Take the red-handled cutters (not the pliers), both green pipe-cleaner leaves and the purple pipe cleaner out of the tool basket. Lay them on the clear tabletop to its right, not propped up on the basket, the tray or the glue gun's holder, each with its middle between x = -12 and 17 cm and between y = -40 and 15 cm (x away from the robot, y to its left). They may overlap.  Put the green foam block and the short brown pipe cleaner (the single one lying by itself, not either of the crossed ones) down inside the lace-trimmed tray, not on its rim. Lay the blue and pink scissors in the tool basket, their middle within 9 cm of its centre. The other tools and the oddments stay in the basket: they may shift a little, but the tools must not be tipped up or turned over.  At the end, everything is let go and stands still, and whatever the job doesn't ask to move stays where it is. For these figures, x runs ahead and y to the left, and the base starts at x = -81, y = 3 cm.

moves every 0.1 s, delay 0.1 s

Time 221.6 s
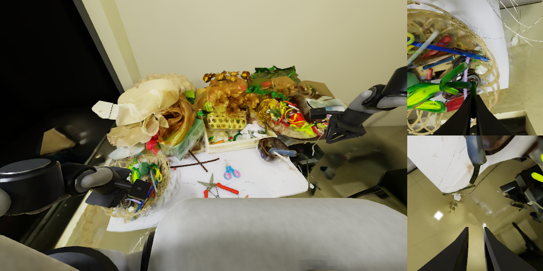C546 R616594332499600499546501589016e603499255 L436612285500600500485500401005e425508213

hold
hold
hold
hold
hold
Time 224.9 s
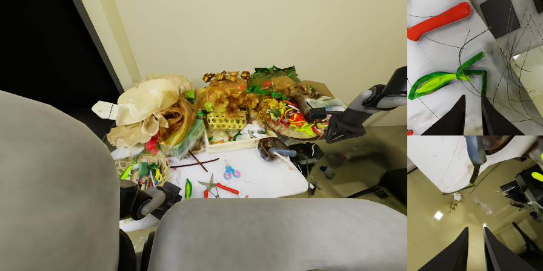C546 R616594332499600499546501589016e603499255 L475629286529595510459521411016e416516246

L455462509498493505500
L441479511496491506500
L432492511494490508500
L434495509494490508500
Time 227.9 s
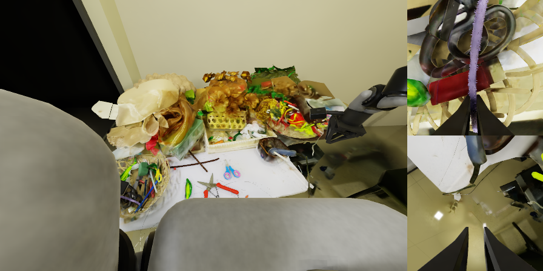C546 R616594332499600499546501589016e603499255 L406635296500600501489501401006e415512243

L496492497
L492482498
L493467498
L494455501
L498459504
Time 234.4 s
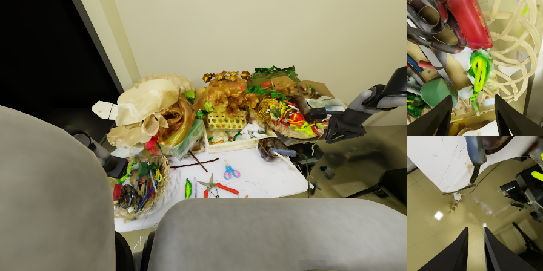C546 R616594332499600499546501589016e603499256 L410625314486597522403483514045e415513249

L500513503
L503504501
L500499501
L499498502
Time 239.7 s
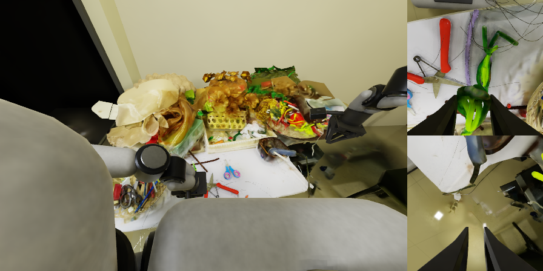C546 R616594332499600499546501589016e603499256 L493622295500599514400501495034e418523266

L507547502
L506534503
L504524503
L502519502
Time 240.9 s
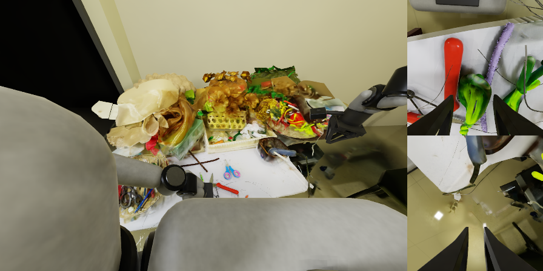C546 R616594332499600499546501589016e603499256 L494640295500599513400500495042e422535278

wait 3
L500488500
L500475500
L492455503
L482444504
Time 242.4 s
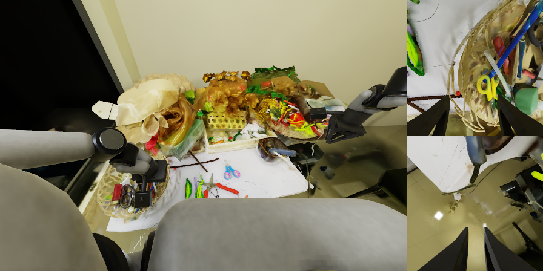C546 R616594332499600499546501589016e603499256 L448620309500599516400501495051e417510250

L444503518
L453510516
L475520506
L494523504
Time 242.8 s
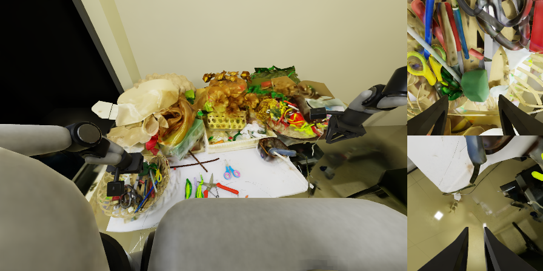C546 R616594332499600499546501589016e603499256 L427623315498599516400499492053e417511251

L503513503
L504503503
L500498503
L499498503
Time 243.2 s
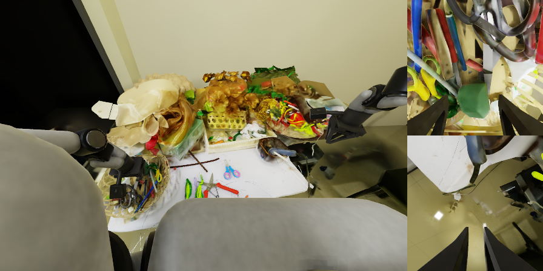C546 R616594332499600499546501589016e603499256 L429627315500599515400501494053e416514255

L499498502
L499498502
L500498502
L500498501
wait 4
L499507507
L499515515
L501522515
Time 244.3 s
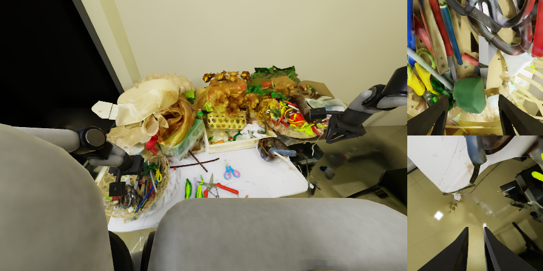C546 R616594332499600499546501589016e603499256 L426628319498599517400499493053e416515257

L506526508
L503522503
L503517502
L505509502501500499495
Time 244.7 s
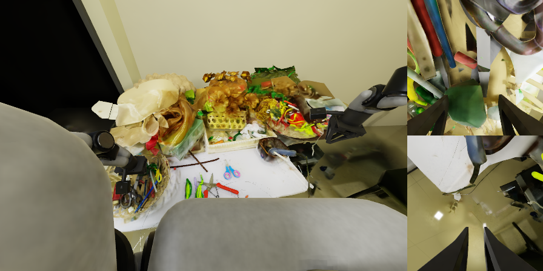C546 R616594332499600499546501589016e603499256 L426636321498599516400499493053e416519263

L507506502501500498495
L506505500500501499492
L505504498499501499492
L504504498499501500492
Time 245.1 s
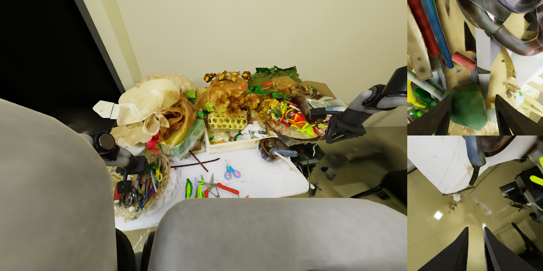C546 R616594332499600499546501589016e603499256 L427636322499599517400501493042e416520263

L503504497499500500492
L502504497499500500492
L500504497499500500492
L500504497499500500492
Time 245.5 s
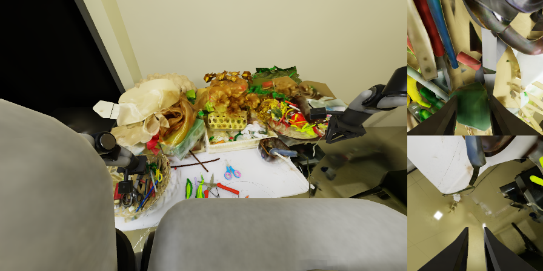C546 R616594332499600499546501589016e603499256 L428636322500599517400501493032e417520264

L500503497499500500492
L499503497499500500492
L499503498499500501492
L499503498499500501492
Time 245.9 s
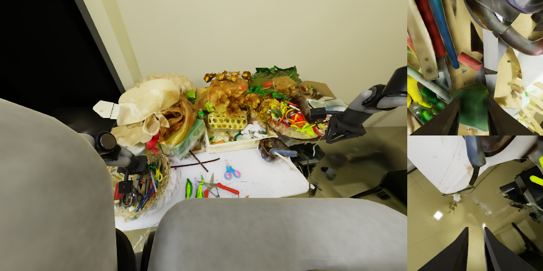C546 R616594332499600499546501589016e603499256 L428636322500599517400501493026e417520264

L499503498499500501492
L499503498500500501492
L499503498500500500492
L499503499500500500492
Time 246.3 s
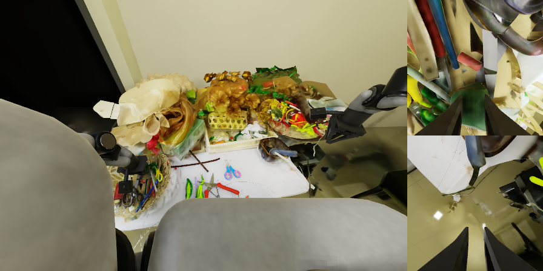C546 R616594332499600499546501589016e603499256 L428636322500599517400501494021e417520264

L499503500500500501492
L499504499500500501492
L499504499500500501495
L499503500500500501495
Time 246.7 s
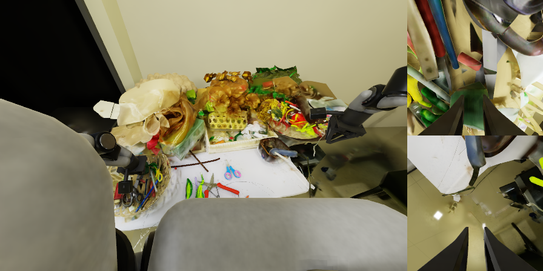C546 R616594332499600499546501589016e603499256 L428636322501599517400502494019e416520263

L498497496500500501506
L496490493
L497476483501499501500
L499465474503498500494
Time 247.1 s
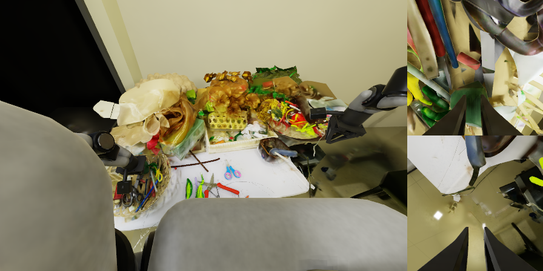C546 R616594332499600499546501589016e603499255 L428632320500598518400501493015e416517258

L505461473504497500495
L509463477504497501495
L512472483503498500495
L509480488502498500495
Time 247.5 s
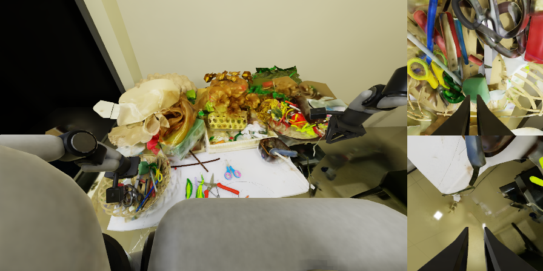C546 R616594332499600499546501589016e603499255 L432618310499597524400501491000e417509243

L504490492
L503497495
L501501497
L502501497
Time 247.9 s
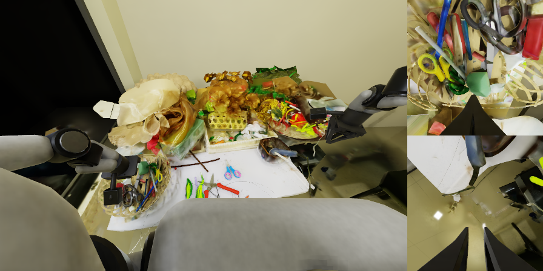C546 R616594332499600499546501589016e603499255 L432616310499597525401501490000e417508239

L502501496
L502501496
L502500498
hold
hold
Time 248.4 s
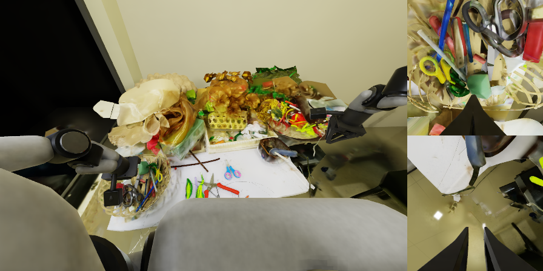C546 R616594332499600499546501589016e603499255 L433616309499597524401501490000e417508239

hold
L500501501500494498507
L499502503501489497507
L496504506502480495514
L495507507502474493511
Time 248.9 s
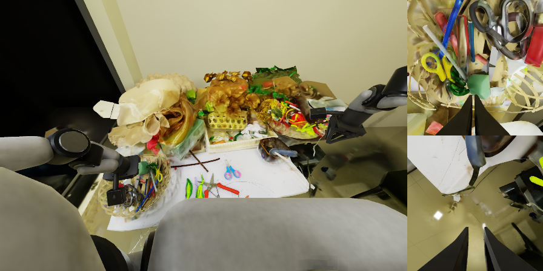C546 R616594332499600499546501589016e603499255 L433617310500597524404507474007e417508239

L495508507502471493516
L495507508502471493511
L495506508502471492516
L495507508502471492512
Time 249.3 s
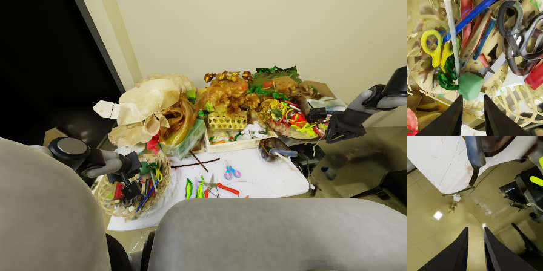C546 R616594332499600499546501589016e603499255 L432620313501596527424518437027e417509239

L496507508502471492516
L497507507502471491511
L497507508502471491516
L498506509503472491511
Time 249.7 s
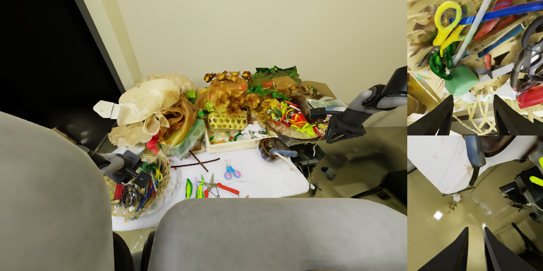C546 R616594332499600499546501589016e603499255 L430622315500596529461527412047e416511242

L499506509503472490516
L500507509503472490511
L499507509502475492514
L500506508502479492509
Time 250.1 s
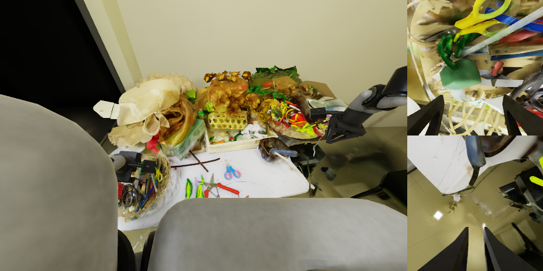C546 R616594332499600499546501589016e603499255 L429625318500595532503532405066e415513245

L500504506502484494508
L497503504502488497500
L497502503501494499500
L498500503
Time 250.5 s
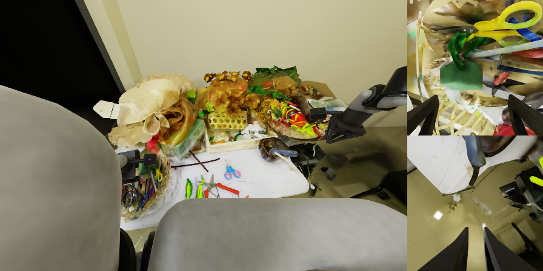C546 R616594332499600499546501589016e603499255 L429626320501594534521533408073e414514247

L498500502
L498500502
L498500502
L499500502
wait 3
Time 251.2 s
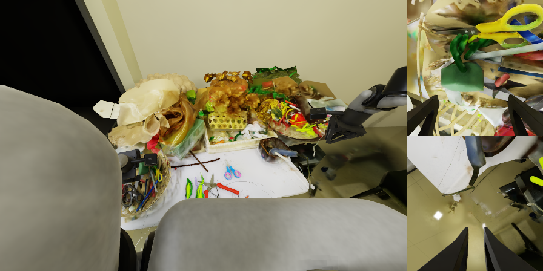C546 R616594332499600499546501589016e603499255 L430626320501594534521533408073e414515248

hold
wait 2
L499502502
L499504504
L499506505
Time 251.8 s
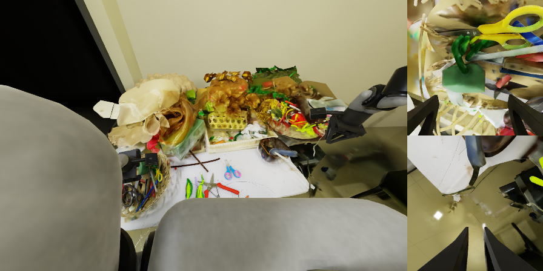C546 R616594332499600499546501589016e603499255 L430626321501594535521534408073e414515249

L498506505
L499506504
L499505505
L499504503
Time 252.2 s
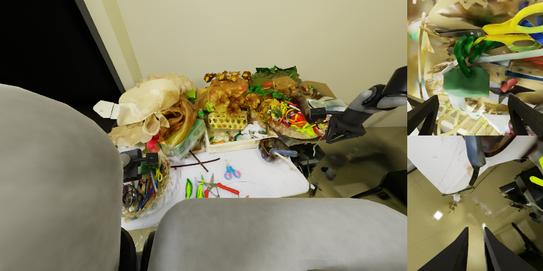C546 R616594332499600499546501589016e603499255 L429629323501594534521533408073e414517251

L499504503499500499500
L499505504
L499506505498501499500
L501507503497501499500
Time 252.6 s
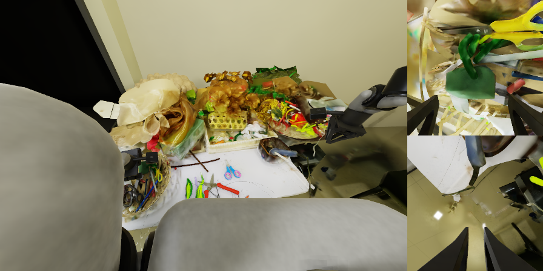C546 R616594332499600499546501589016e603499255 L428631325501594534521533408073e414518254

L501507502497500499500
L501507502
L500507502497501500500
L499507502497501500500
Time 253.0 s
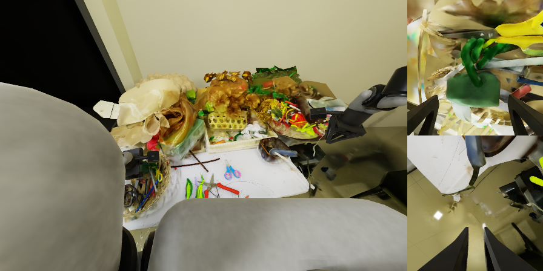C546 R616594332499600499546501589016e603499255 L428633326501595531521530407073e414520256

L499507503498501499500
L499507502497500499500
L501505500
L502505501
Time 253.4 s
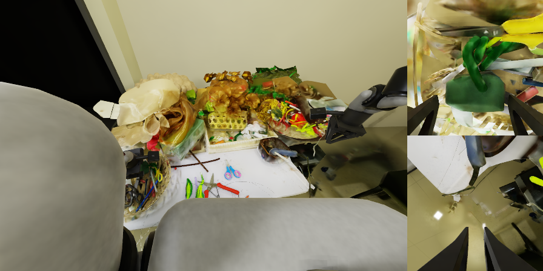C546 R616594332499600499546501589016e603499256 L428635328502595530521529407073e414522258

L500507500497501499500
L499509499496500499500
L500508500497500499500
L500500500500500500500 B500500500
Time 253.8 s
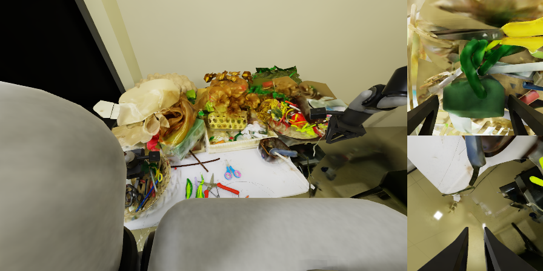C546 R616594332499600499546501589016e603499256 L428637328502596527522526406073e414523259

L500500500 B500500500
hold
hold
hold
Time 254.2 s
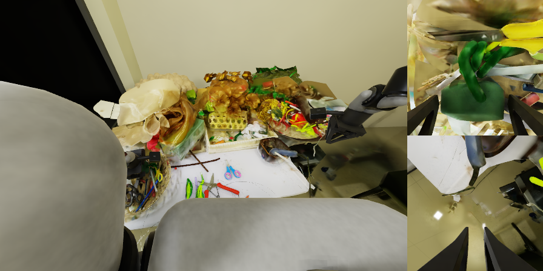C546 R616594332499600499546501589016e603499256 L428637328502596527522526406073e414523260

L499500497500500500496
L500501496
L500502497
L500503497498501499500
L500503497
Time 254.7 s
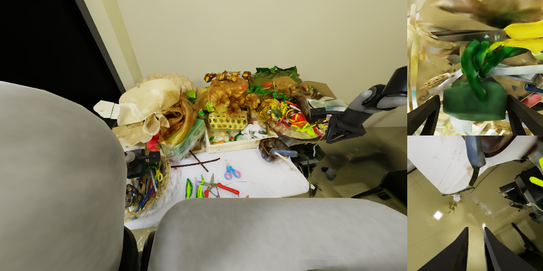C546 R616594332499600499546501589016e603499256 L428637328502596528522527406070e414523260

L502504496
L500504497
L500502498
L501501498
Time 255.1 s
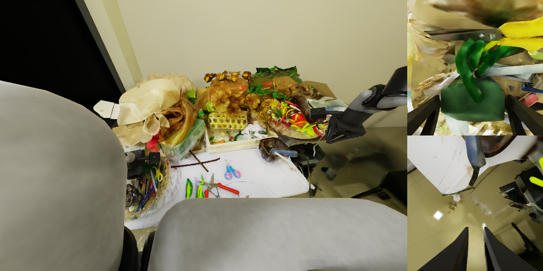C546 R616594332499600499546501589016e603499256 L428638328503596527522526406070e414523260

L501501498
hold
hold
hold
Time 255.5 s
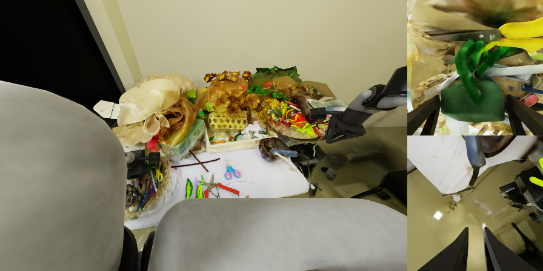C546 R616594332499600499546501589016e603499256 L428638328503596527522526406070e414523260

hold
L500501499498500500500
L499502498497500499500
L499502499497501499500
L499503498496500500500
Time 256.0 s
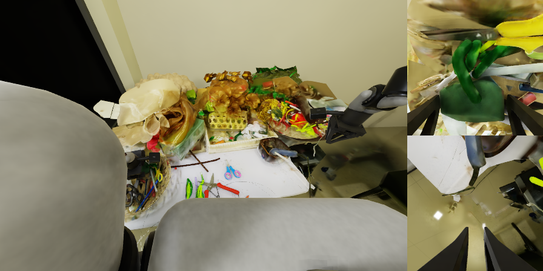C546 R616594332499600499546501589016e603499256 L428639326504597523521522405070e414524260

L500501499498500500495
L501500501499500500495
L500500501500500500492
L499500500500500500492
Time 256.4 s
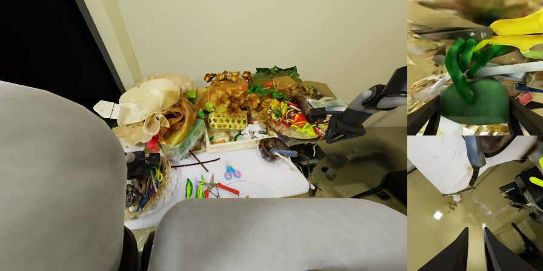C546 R616594332499600499546501589016e603499256 L428639326505598522521520404064e414524260

L499500500500500500492
L499500500500500500492
L499500500500500500495
L499500500500500500495
